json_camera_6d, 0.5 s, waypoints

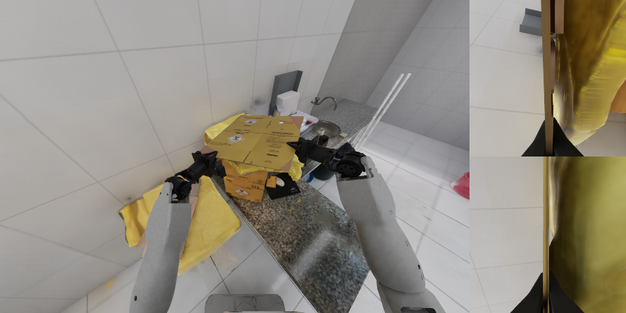R 226 -51 572, -63 -37 68, 14 81 57, 4. L -82 -13 594, 49 -55 67, 14 82 56, 3. Base. Camera 830, 0 -72 -70
{"right": {"position": [0.226, -0.051, 0.572], "rotation": [0.762, -0.456, 0.460, 0.144, 0.811, 0.567], "gripper": 0.004}, "left": {"position": [-0.082, -0.013, 0.594], "rotation": [0.859, 0.186, -0.477, 0.137, 0.815, 0.563], "gripper": 0.003}, "base": [0.000, 0.000, 0.000]}

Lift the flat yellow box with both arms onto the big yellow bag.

{"right": {"position": [0.225, -0.048, 0.574], "rotation": [0.761, -0.456, 0.462, 0.143, 0.813, 0.565], "gripper": 0.000}, "left": {"position": [-0.082, -0.010, 0.597], "rotation": [0.858, 0.185, -0.479, 0.136, 0.818, 0.559], "gripper": 0.000}, "base": [0.000, 0.000, 0.000]}
